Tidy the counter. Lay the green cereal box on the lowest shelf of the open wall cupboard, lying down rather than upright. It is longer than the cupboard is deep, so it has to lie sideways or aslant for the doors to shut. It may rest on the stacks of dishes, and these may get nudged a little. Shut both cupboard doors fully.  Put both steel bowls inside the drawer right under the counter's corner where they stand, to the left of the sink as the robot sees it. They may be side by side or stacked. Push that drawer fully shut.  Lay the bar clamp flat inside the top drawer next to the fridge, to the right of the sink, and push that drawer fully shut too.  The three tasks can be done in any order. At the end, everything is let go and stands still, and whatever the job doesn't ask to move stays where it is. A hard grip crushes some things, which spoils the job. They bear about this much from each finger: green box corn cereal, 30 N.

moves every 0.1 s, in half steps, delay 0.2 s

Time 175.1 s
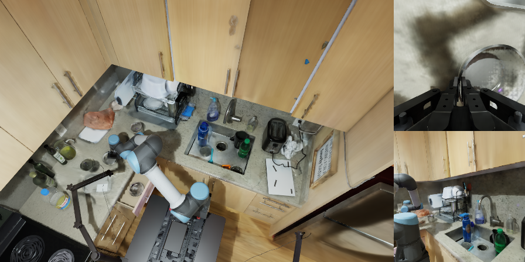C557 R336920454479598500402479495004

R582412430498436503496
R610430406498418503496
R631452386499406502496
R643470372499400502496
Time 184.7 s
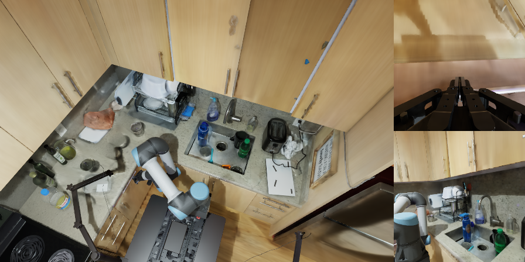C557 R366953423425565511476489404001

R496500500
hold
R496500500
R496498500
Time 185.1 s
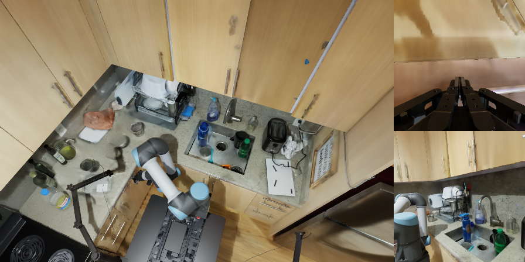C557 R366953423424564512476489404001

R495498501
R496498500
R495500501
R494498503
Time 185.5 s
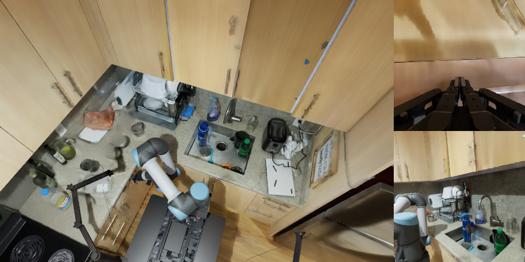C557 R365953423423563512476489404001

R494498503
R495498504
R495498504
R494498506
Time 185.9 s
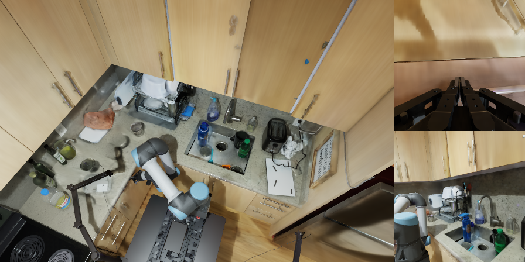C557 R364953423423563511476488404001

R494498506
R494498506
R494498506
R494496506
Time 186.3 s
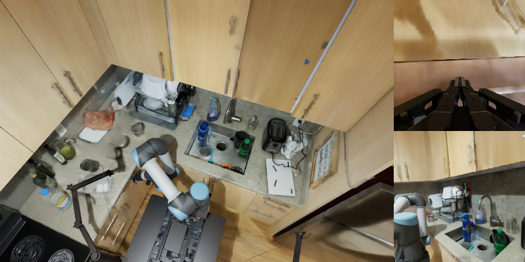C557 R364953424423563511476488404001

R493496508
R494496506
R493494508
R493494508
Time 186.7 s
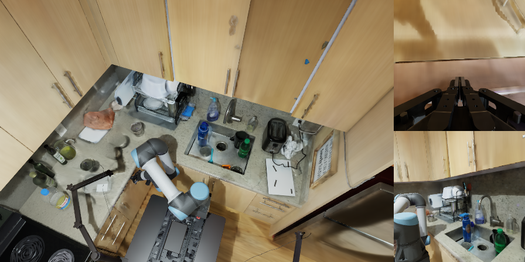C557 R363954424424564511476488404001

R491494508
R500500500
R500500500500500500499
R503500499
